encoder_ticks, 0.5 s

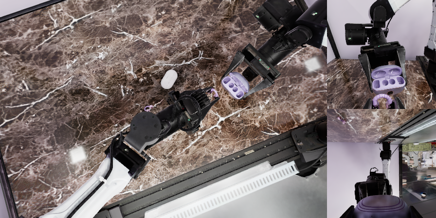R joints 27 93 64 -52 -70 101, 213 -135 193, -32 89 -34, -94 -33 3, 65. L joints -59 99 50 45 20 5, 207 -60 230, 18 -98 -5, -98 -18 -6, 27. Camera 126 91 766, 17 -7 -98, -37 -93 0
2360,3106,2776,1456,1257,3196,65,1376,3174,2620,2565,2280,2107,27

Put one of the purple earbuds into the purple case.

2360,3106,2776,1456,1257,3196,60,1368,3226,2691,2539,2282,2115,25
